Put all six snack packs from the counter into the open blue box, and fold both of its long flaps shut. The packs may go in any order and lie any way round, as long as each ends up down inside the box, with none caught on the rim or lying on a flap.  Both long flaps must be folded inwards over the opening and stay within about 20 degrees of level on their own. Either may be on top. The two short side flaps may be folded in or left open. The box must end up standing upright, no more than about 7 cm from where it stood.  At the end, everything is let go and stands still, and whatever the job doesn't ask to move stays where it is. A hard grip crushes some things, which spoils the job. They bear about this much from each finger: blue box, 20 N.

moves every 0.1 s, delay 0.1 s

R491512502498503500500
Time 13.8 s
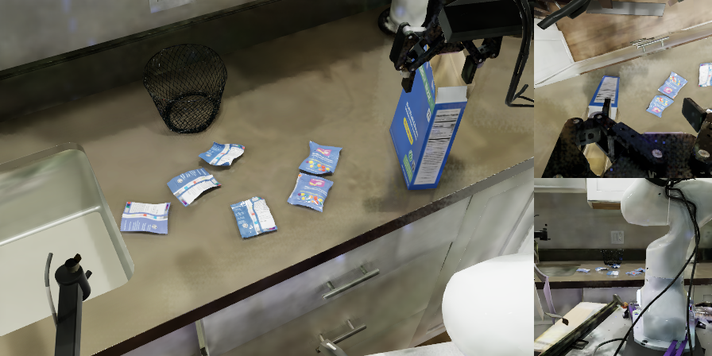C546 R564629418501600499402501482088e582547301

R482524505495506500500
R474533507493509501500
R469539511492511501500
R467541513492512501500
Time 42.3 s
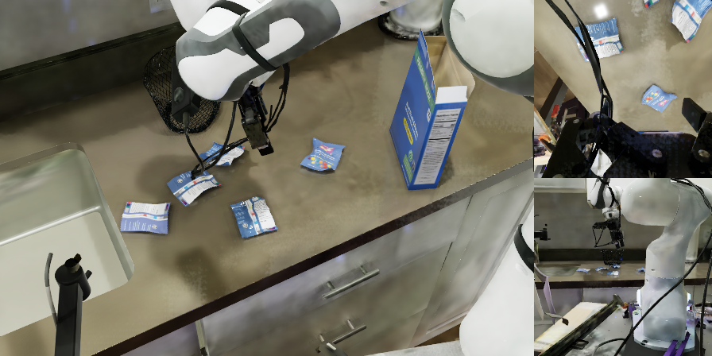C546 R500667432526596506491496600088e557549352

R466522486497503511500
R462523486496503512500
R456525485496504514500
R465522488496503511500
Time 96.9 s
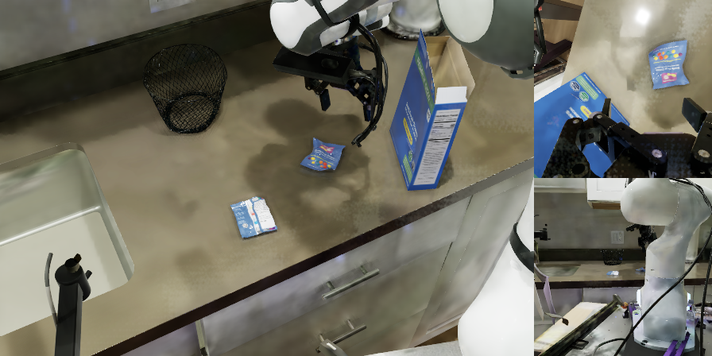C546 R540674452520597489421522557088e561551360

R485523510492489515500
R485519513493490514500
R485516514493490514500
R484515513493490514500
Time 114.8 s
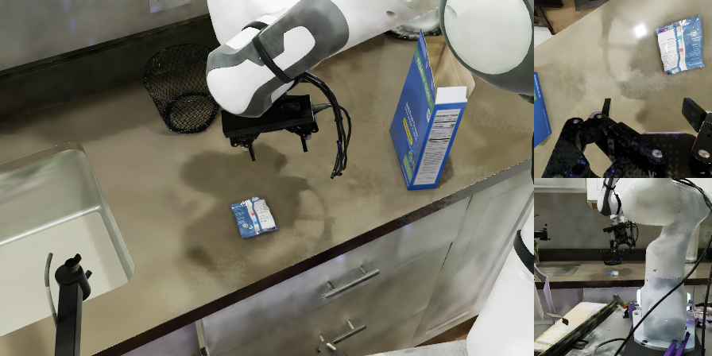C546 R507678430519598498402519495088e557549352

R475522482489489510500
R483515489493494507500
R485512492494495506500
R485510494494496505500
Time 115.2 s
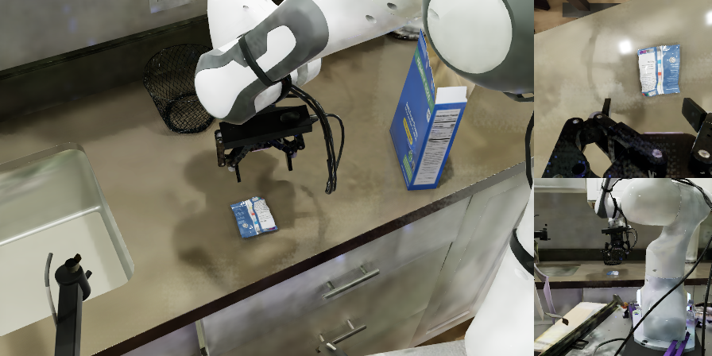C546 R501684424512599488403509480088e555551355

R485509494495497505500
R486509494495498504500
R488509495495498503500
R489508495496499503500
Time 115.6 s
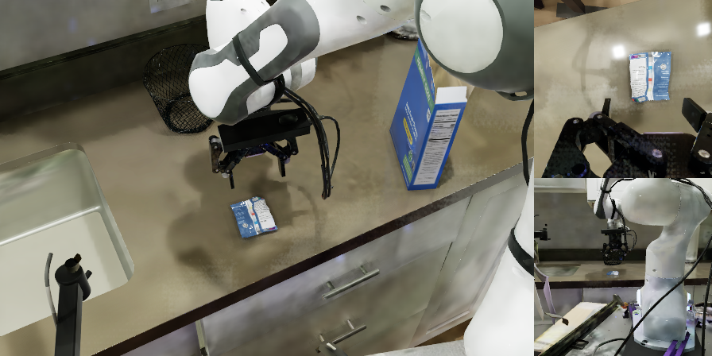C546 R498685422509598485403505474088e554551356

R490508495496499503500
R490507495495499503500
R492506496496500502500
R494505498497501502500
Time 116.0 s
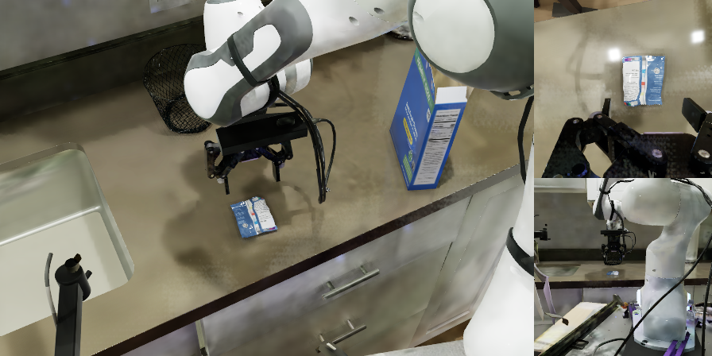C546 R495687421507598482405501470088e553552357

R496504499498502501500
R497503499498503501500
R497502499498503501500
R497502499498503500500
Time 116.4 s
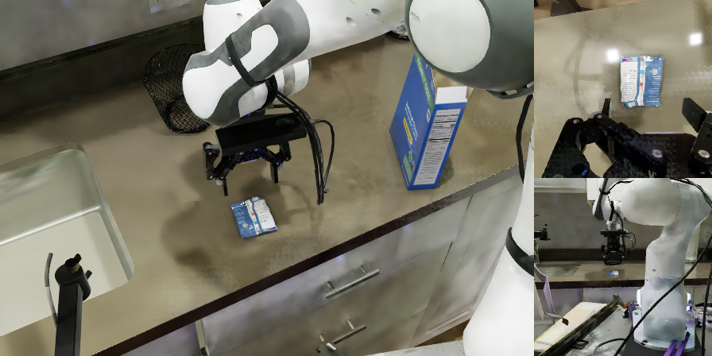C546 R495688420507598481405501470088e552553358

R498502500
hold
hold
hold
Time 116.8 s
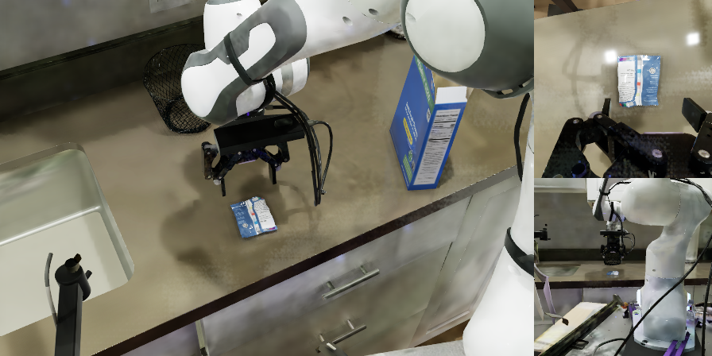C546 R494688421506598480404500471088e552553359

hold
hold
hold
hold
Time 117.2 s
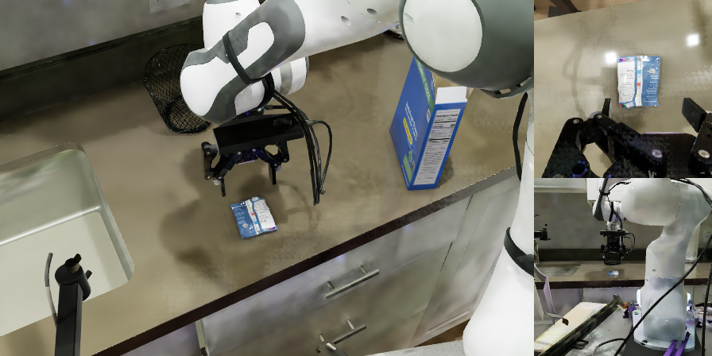C546 R494688420506598480404500471088e551553359

hold
R502510496
R504519492
R504520492
R503524491
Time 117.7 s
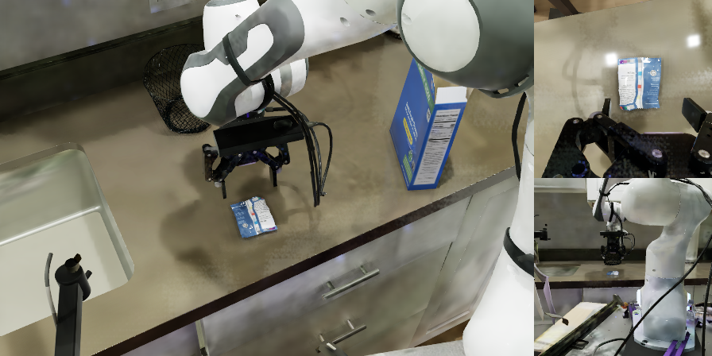C546 R495690420507597478404501472088e551554359

R502524492
R501523492503500502500
R500520492503500502500
R499517494503500502500
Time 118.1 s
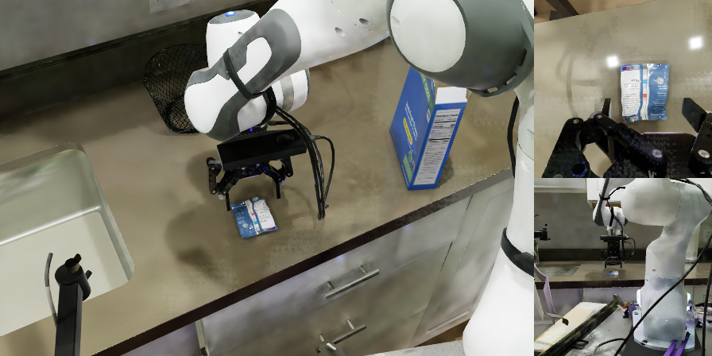C546 R496697417507597478404501472088e549555361

R498514496502500502500
R498513497502500502500
R498513498502500502500
R498512499503500502500
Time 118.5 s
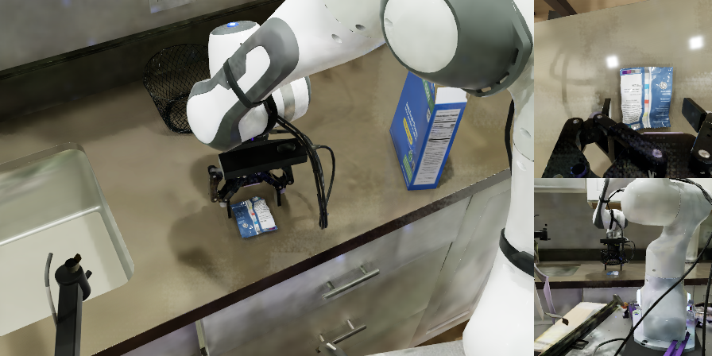C546 R496699417507597478404501472088e549556362

R498511499503500502489
R498510498503499502489
R498508498502499502483
R498506498502499502493
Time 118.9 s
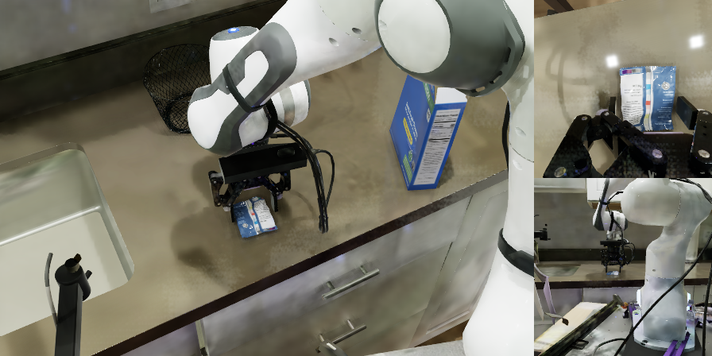C546 R496702417507597478404501473077e548557363

R498505498502499502493
R498504499503499502500
R498504499503499502500
R499503498
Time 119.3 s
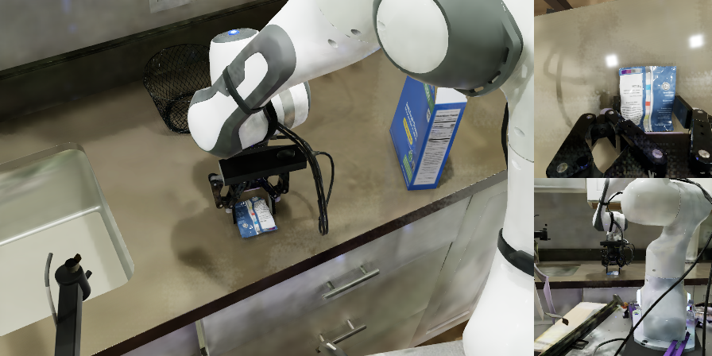C546 R496702417506597479404500473069e548557364

R500502498
R501502498
R501501497
R502501497
